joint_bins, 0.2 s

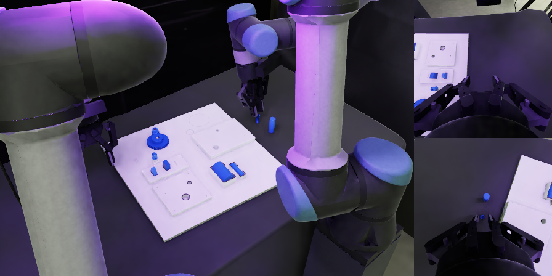R joints -204 -74 119 -123 -99 144, 444 -348 54, -25 -6 -97, -21 98 0, 25. L joints -204 -65 98 -96 -97 165, 489 147 91, -46 6 -89, 13 99 0, 57. Camera -272 427 835, 59 -48 -65, -63 -77 0

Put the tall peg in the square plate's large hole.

128 128 128 128 128 128 76 133 128 127 130 130 133 173
